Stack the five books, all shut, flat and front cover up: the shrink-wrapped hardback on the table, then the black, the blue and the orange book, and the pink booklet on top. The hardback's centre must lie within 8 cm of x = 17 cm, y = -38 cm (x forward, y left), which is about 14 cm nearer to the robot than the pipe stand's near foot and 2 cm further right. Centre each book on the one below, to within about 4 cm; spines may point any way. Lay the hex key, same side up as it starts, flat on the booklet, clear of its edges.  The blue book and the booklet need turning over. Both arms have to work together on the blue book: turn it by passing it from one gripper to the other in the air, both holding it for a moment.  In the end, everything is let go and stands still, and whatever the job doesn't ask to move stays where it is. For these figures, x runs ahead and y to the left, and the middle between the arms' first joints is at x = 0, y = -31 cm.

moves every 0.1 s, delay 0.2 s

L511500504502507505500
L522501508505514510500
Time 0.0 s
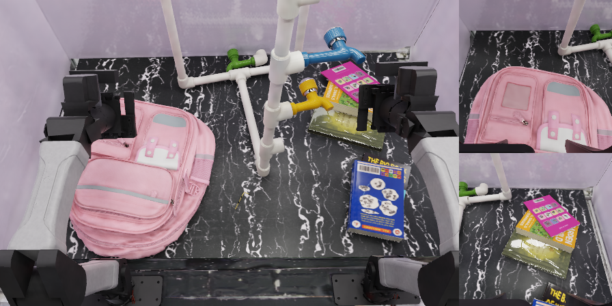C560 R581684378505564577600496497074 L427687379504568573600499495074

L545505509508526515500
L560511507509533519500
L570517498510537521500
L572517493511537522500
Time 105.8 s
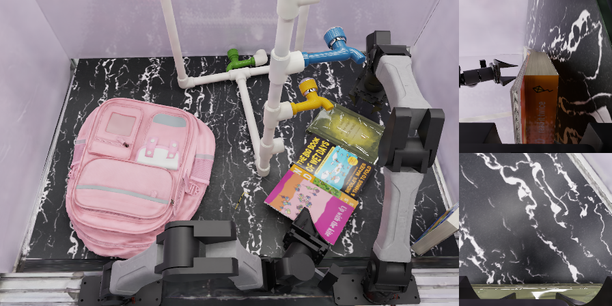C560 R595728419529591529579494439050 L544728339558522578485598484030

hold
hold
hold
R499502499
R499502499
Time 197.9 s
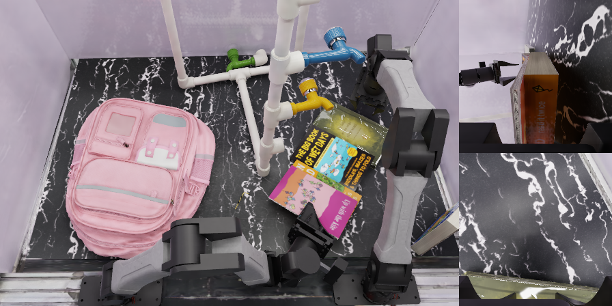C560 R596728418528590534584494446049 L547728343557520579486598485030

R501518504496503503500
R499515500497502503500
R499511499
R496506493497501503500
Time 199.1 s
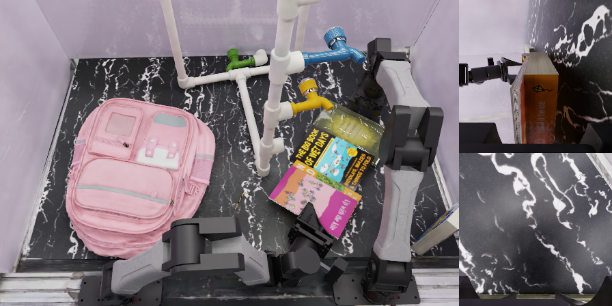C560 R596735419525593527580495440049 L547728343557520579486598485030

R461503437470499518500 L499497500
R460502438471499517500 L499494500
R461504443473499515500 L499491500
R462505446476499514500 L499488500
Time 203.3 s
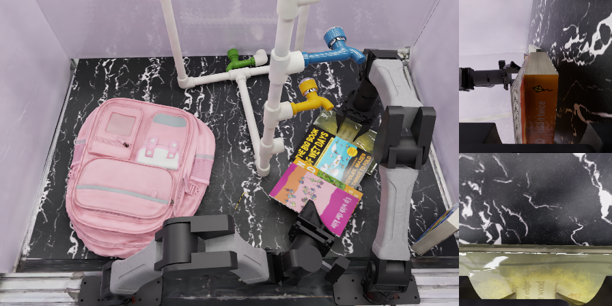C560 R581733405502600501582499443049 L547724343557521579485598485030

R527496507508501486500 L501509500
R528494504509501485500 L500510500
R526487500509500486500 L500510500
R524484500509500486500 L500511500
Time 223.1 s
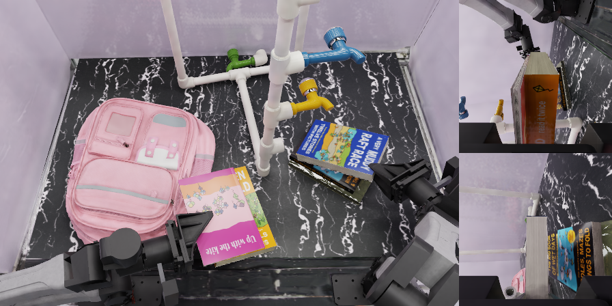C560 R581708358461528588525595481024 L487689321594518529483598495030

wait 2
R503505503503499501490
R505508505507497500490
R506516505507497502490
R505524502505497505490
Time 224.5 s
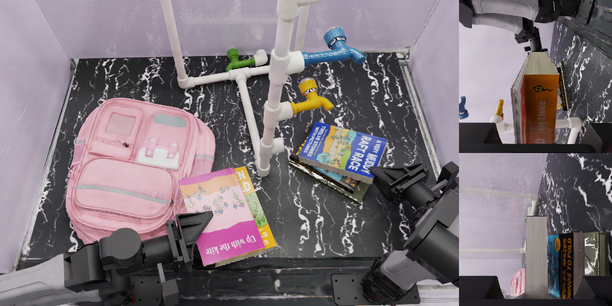C560 R584718361456521587522597488045 L487689321594518529483598495030

R495515495496502502500
R495514495497502501500
R496519495496502502500
R497523494496503502500
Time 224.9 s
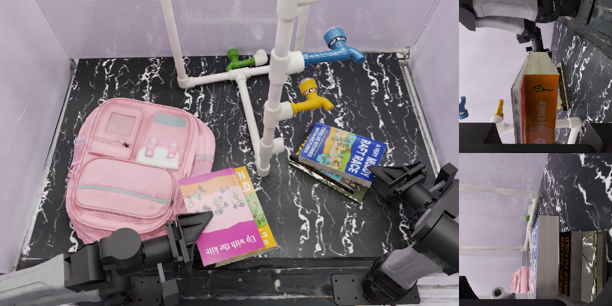C560 R584719360456520587523597490051 L487689321594518529483598495030

R496523494495503503500
R495521494496502502500
R494520492495501503500
R491522490494500504500
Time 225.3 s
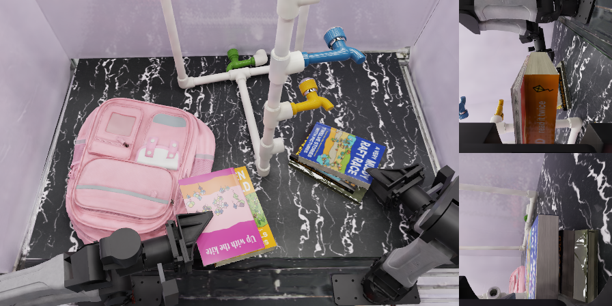C560 R584723360455520587522597489051 L487689321594518529483598495030

R492521479493500505500
R493519470492499506500
R497514466492501507500
R499510467492502508500
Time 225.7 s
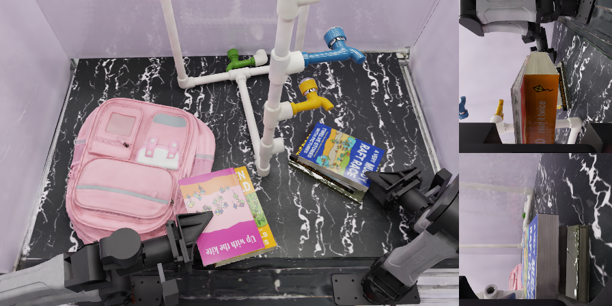C560 R585726358454520586520597488051 L487689321594518529483598495030

R497498477491502508500
R494487485490502508500
R490482489487503508500
R491484491484505508500
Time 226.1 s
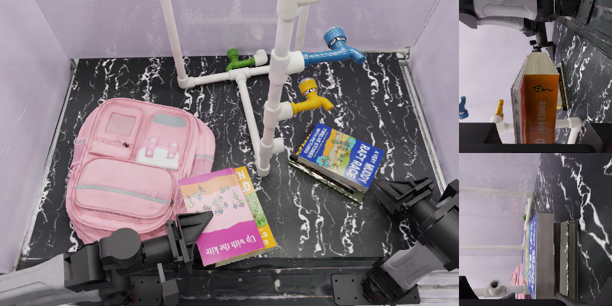C560 R588722352456520588519597488051 L487689321594518529483598495030

R494488510470503500500
R497491528457502491500
R490479535454499480500
R486473528455502473500
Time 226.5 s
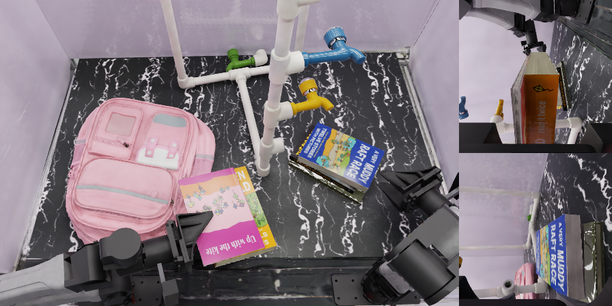C560 R587708357454530583526594480051 L487689321594518529483598495030

R485484515455505472500
R489496507454506472500
R503527512450507472500
R513552519446506472500
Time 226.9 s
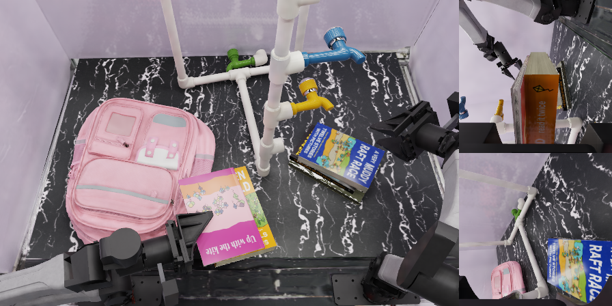C560 R579684373462559571556576467051 L487689321594518529483598495030

R521581522444504471500
R524595520445502470500
R523602512449498470500
R520601507453494470500
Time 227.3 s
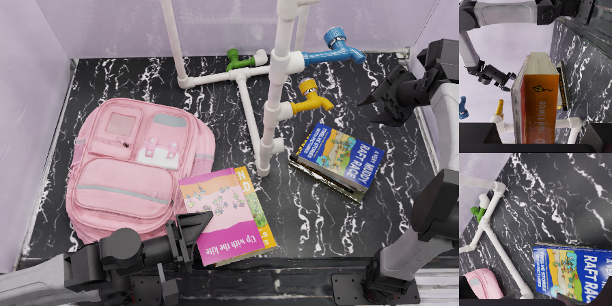C560 R579695390478589541570544443051 L487689321594518529483598495030

R515585500463493475500
R510570497471492479500
R511544487479494485500
R513526484485496488500
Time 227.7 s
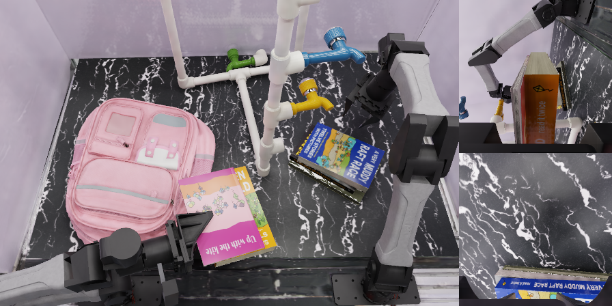C560 R579720400494599509579510439051 L487689321594518529483598495030

R514516480488498491500
R513515481489498492500
R512516483490498492500
R512516484490498493500
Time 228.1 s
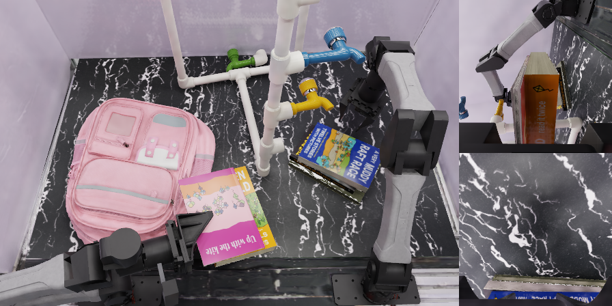C560 R579722400497600504580505440051 L487689321594518529483598495030

R510515486491498494500
R507514489493499495500
R505511493495499497500
R502506496
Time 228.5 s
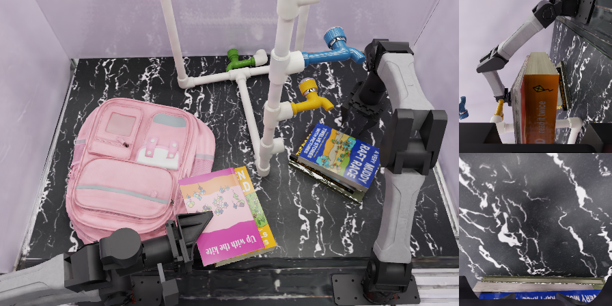C560 R582725397502600498581497441051 L487689321594518529483598495030

R500503498
R499502499
hold
hold
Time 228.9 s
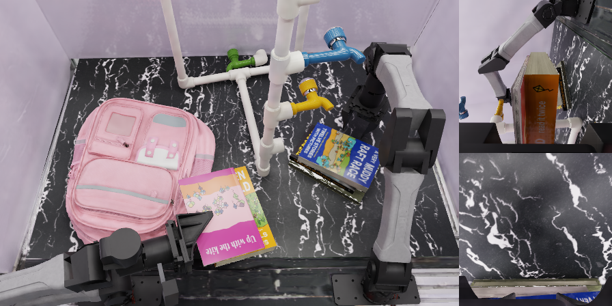C560 R582726396504600496581494442051 L487689321594518529483598495030

R499499501
R499499502
R499499502
R499499502
R499499502
R499499502
hold
R498508501498500503500
R497517500495500505500
R497525501494500506500
R498527502494500506500
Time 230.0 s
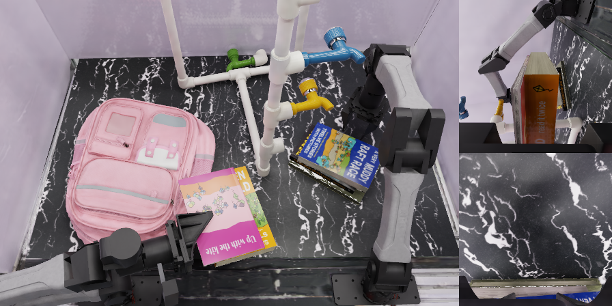C560 R582728396503600493581493442051 L487689321594518529483598495030

R498519502497500504500
R500511505500501503500
R498502501501501503500
R496500496499501504500
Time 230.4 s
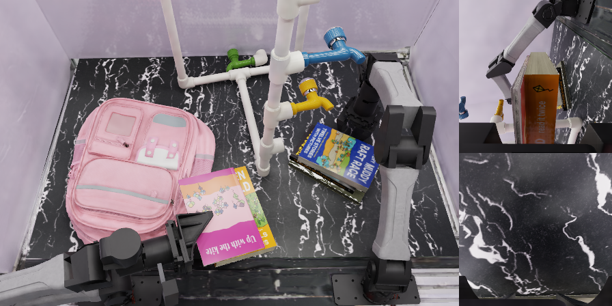C560 R581737395500599486582492443051 L487689321594518529483598495030

R494499491497501504500
R493498489497501504500
R491497486496501504500
R490495485496501504500
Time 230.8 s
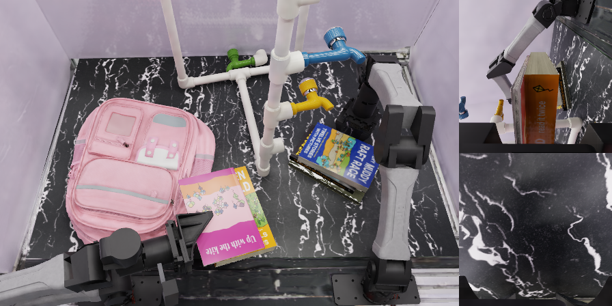C560 R580738394497599484582493443051 L487689321594518529483598495030

R488495480495502504500
R484495475494502504500
R481495470493503504500
R479495467492503504500
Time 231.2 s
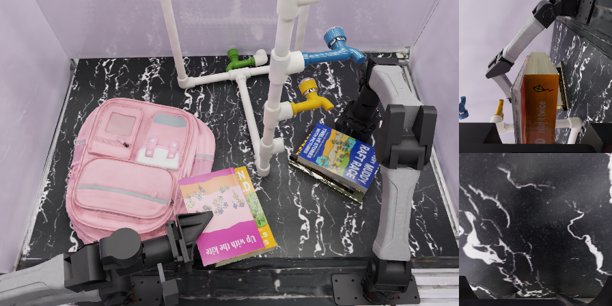C560 R579738393496599486581495442051 L487689321594518529483598495030

R478495466489503504500
R477495464487503505500
R477495463486502505500
R477495461486502505500
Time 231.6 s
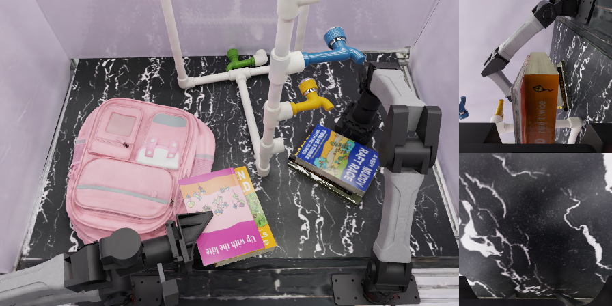C560 R579738391497599490581497441051 L487689321594518529483598495030

R476495460485502506500
R476495459484502506500
R479495463485501505500
R482494467486501505500
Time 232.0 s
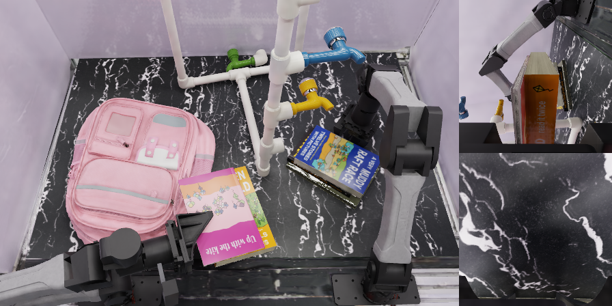C560 R578738390497600491580497440051 L487689321594518529483598495030

R483494468486501505500
R483494468486501505500
R483494468486501505500
R483494468486501505500
R484494469487501505500
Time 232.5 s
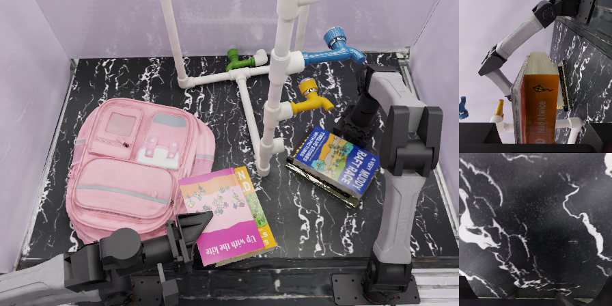C560 R577738389497600491580497440051 L487689321594518529483598495030

R485494470487500505500
R486494472488500505500
R500500500500500500500
R500500500
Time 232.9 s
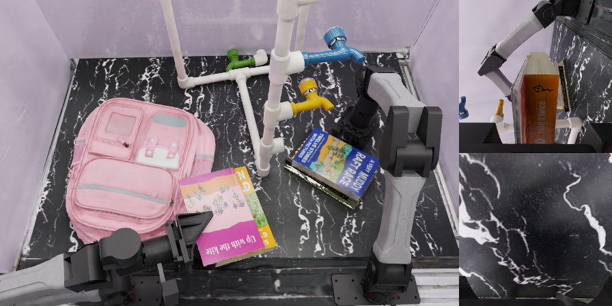C560 R576738388497599490579496439051 L487689321594518529483598495030

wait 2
R497494491493500503500
R494489482487500505500
R491490478488501505500
R489491475490502505500
R487492468492504504500
R485491463493504504500
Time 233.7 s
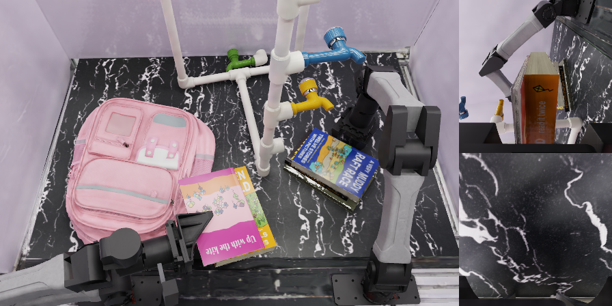C560 R575738387495599486579495439051 L487689321594518529483598495030

R484492459493504503500
R484492460493504503500
R485491464495503502500
R486491466496503502500
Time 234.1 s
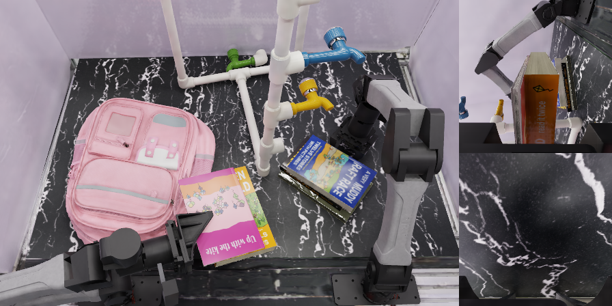C560 R572738377492598483576494435051 L487689321594518529483598495030

R500500500500500500500
R500500500
R503500509
R503499509
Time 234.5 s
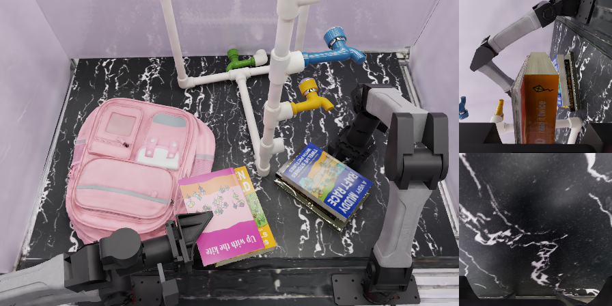C560 R570738372491598481574494433051 L487689321594518529483598495030

R503499509
R503500509
R503500509
R503500509
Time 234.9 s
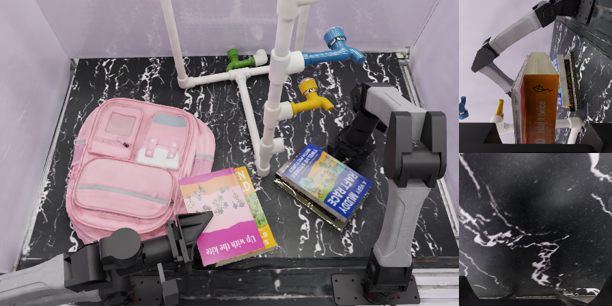C560 R570738372491598480574493433051 L487689321594518529483598495030

R503500509
R503500508
R503500508503500499500
R503500507503501499500
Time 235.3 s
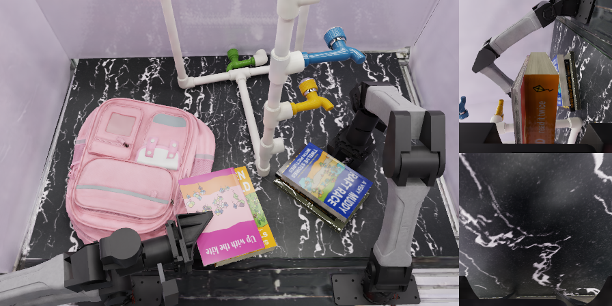C560 R570738373491597479575492434051 L487689321594518529483598495030

R503500507
R503500505
R503500503
R503500502
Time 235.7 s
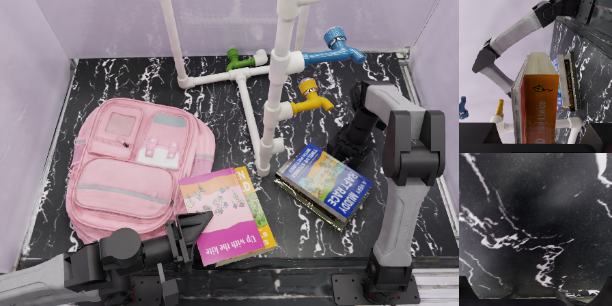C560 R570738374491598480575494434051 L487689321594518529483598495030

R503500501
R502500500
hold
hold
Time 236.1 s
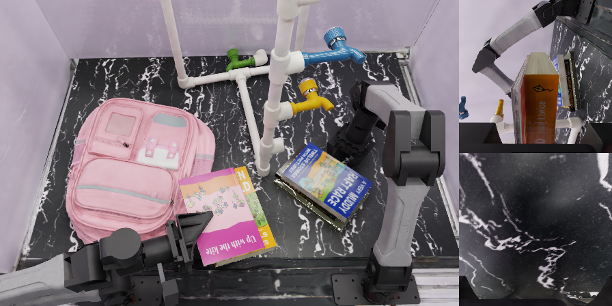C560 R570738375491598481575494434051 L487689321594518529483598495030

R497494495499502500500
R492488490498503500500
R487488485499505500500
R484488479499507500500
R480489474500507501500
R476490470499508502500
R471491463496508504500
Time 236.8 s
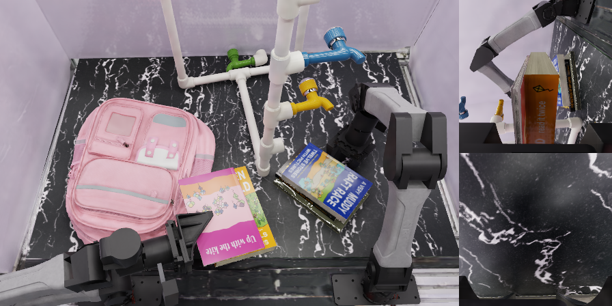C560 R569738373493599485571494430051 L487689321594518529483598495030

R468492458494508505500
R467493457493508505500
R466493456492509506500
R466493455492509507500
